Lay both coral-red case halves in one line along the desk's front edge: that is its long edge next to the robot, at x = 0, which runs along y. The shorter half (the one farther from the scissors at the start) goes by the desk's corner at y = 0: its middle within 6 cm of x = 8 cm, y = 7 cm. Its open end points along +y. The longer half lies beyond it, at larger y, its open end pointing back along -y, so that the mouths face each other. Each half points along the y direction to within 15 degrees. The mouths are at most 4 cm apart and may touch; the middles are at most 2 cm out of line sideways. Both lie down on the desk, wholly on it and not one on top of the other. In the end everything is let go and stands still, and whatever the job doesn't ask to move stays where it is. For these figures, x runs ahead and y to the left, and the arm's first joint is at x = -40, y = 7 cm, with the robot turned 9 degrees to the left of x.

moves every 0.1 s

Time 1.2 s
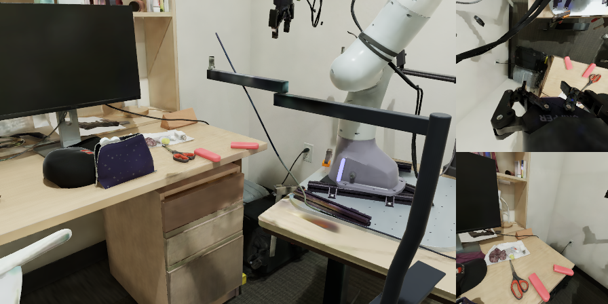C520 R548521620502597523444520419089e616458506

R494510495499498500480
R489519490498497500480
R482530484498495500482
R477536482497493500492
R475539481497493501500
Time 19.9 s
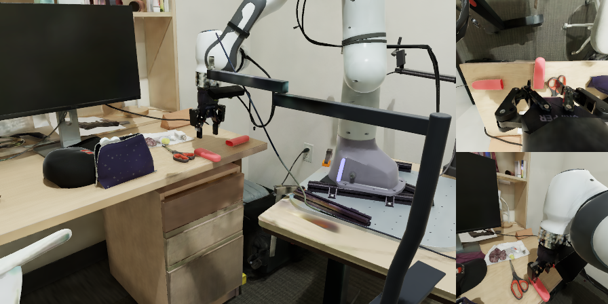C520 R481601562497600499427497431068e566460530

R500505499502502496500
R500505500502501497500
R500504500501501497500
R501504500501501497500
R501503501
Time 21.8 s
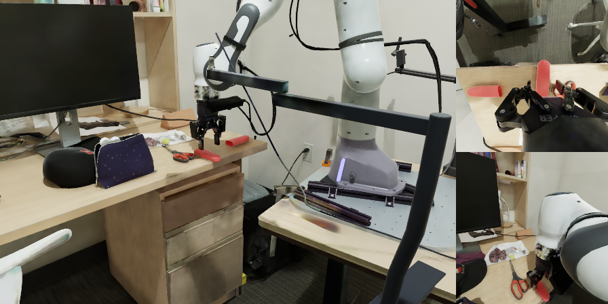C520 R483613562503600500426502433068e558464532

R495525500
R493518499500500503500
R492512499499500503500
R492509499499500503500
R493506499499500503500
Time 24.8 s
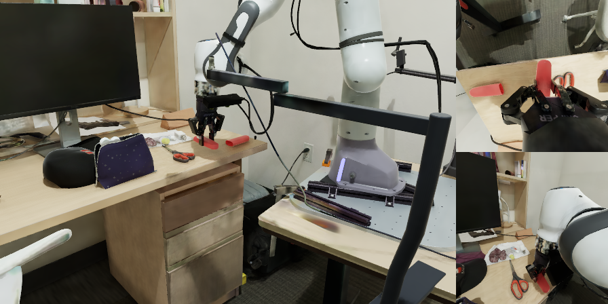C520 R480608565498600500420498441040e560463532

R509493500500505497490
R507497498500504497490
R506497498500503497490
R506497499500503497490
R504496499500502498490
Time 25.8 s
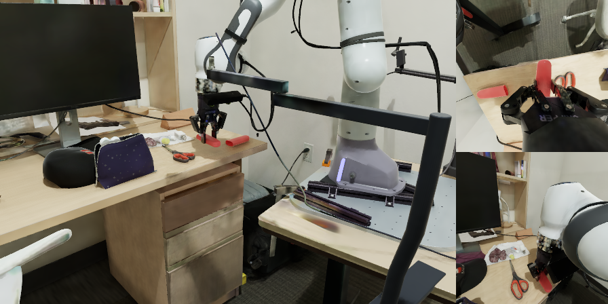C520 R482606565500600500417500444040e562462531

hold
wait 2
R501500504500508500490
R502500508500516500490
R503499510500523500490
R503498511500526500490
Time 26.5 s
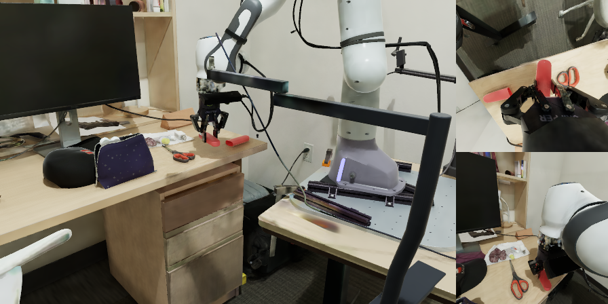C520 R483606567500600500409500457040e562462532

R503498511500527500490
R502498511500527500490
R502498511499528500490
R501498511499528500490
R500498511499528500490
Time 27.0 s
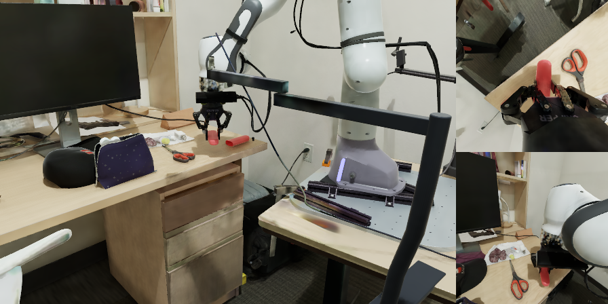C520 R486606572501600501400501491040e563462532

R499498511499528501490
R498499510499528501490
R498500510499528501490
R497502510499529501490
R497504510498529501490
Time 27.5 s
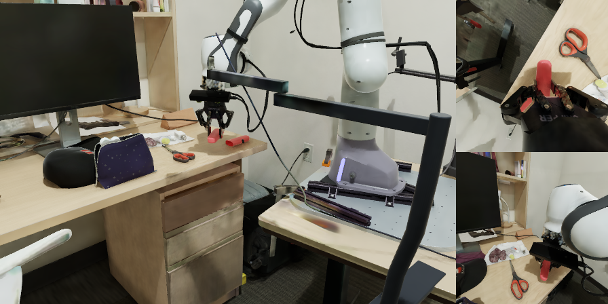C520 R487606576501600501403501522040e563462532

R496507509498529501490
R495509509498529501490
R495512509499529501490
R493515508499529501490
R492520508499526501490
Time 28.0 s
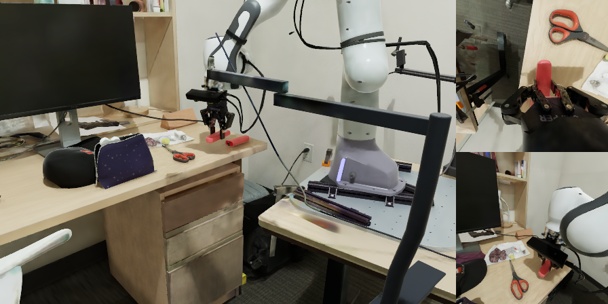C520 R490607579501600500417501555040e562462533

R491523508499523501490
R490521508500516502490
R489521507501510502490
R488520506501505502490
R488518505500503503490
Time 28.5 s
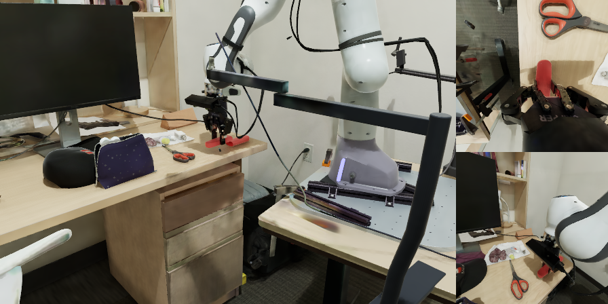C520 R490613580503600500428502570040e557465534

R488517505500503503490
R488514505500502503490
R488514504
R488514503
R488514503
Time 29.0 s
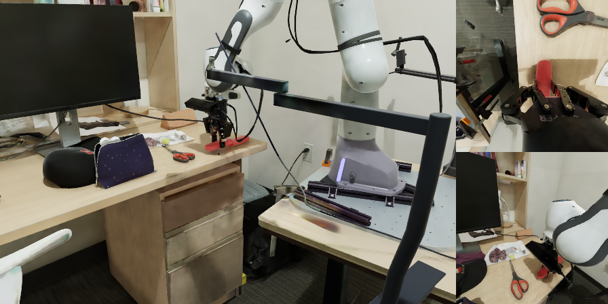C520 R490616581503600500430502571040e555466534

R489513503
R489511504
R489509504
R489508504500500503490
R489507504500500503490
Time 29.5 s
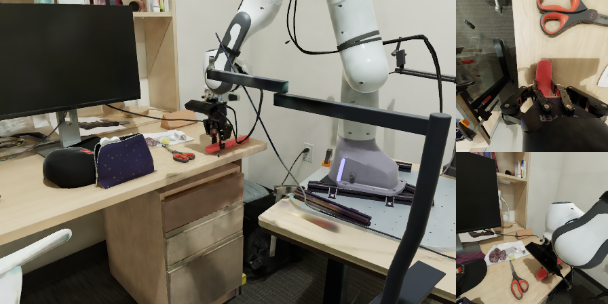C520 R490617581503600500430502572040e553467534

R489507503500500503490
R491507503
R494505503500499501529
R498503503500499501529
R500501503500499501529
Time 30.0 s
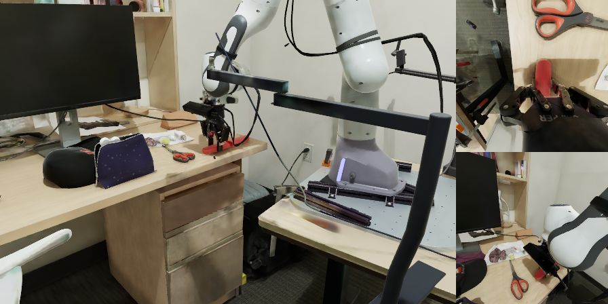C520 R487619582500600500430500571051e551469535

R501499501500500500522
R501498500499500500513
R500498498
R501498498
R501498498
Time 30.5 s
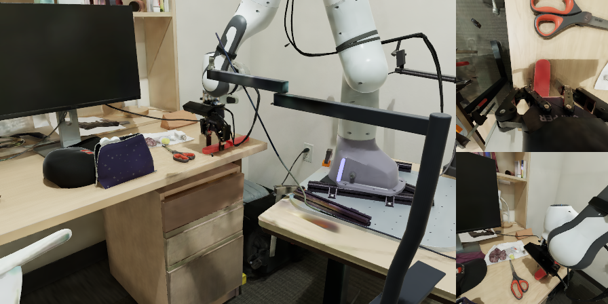C520 R487619582500600500430500571068e551469536

R502498498
R502498498
R502498498
R502498498
R502498498
R501498498
R501498499
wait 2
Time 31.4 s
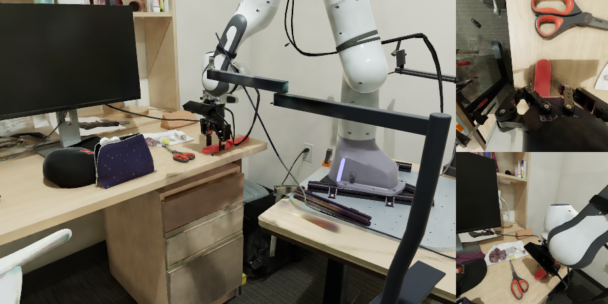C520 R487619582500600499430501571068e552469535

hold
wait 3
R501487500
R502472500
R505451504
R508433508
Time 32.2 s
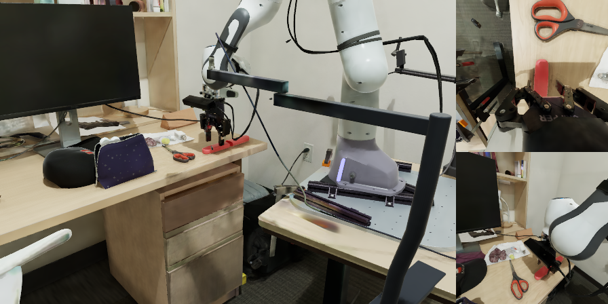C520 R487612582500600498429501571068e557466535

R515423513502500500521
R521420515502501500520
R527428518503502499518
R531437520503502499509
R524461514503502499500
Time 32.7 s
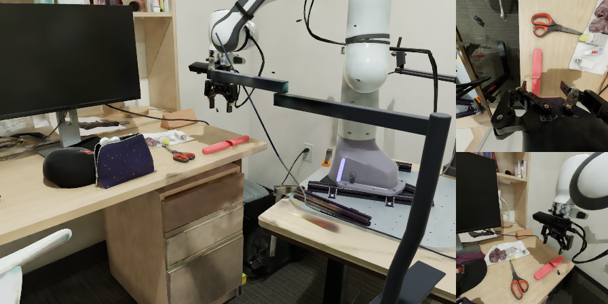C520 R493584589499600498428501570088e576457532

R517481508502503499500
R510497503502502498500
R506505502503502497500
R504506503503501497500
R503505504503502497500
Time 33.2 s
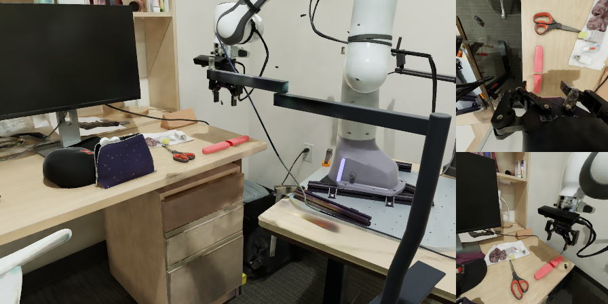C520 R496580589499600497429501570088e582456531

R501504504503502498500
R499503503
R498502502
R497502502
R497501502
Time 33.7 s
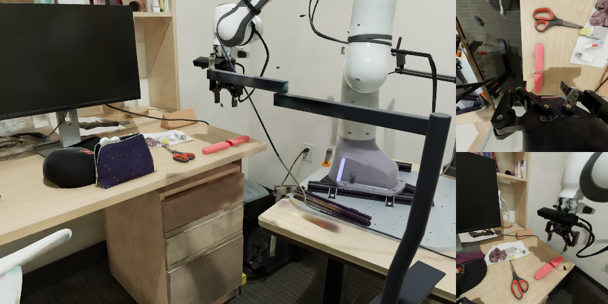C520 R497581590501600499430501571088e581456531

R497500503
R497500503
R498499502
R498499502
hold
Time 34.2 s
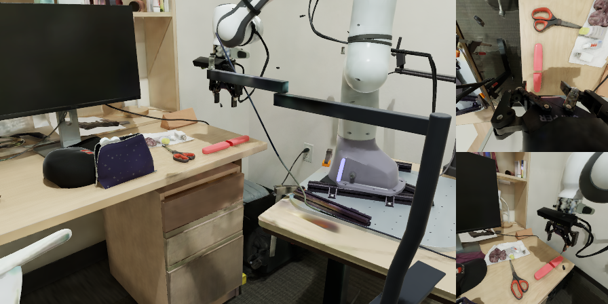C520 R496582590500600500430500571088e581456531

hold
hold
hold
hold
hold
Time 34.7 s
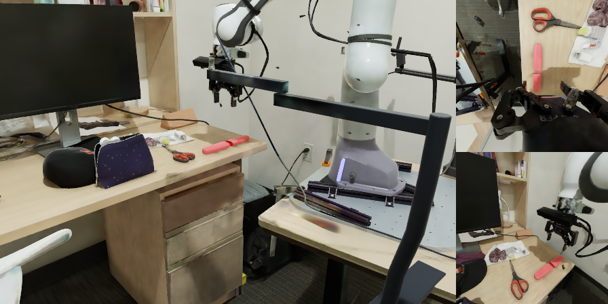C520 R496581591500600500430500571088e581456531

hold
hold
hold
hold
hold
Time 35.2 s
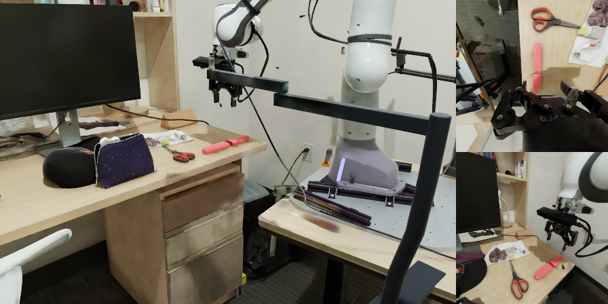C520 R496581591500600500430500571088e581456531

done
